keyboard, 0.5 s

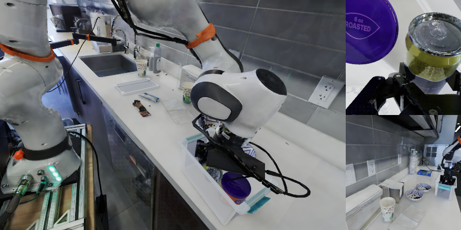R 160 441 374, -10 97 23, -98 -13 13, 58. Camera 514, 5 56 82, 100 -9 0

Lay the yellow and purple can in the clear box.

> a1 f12 i5 x40
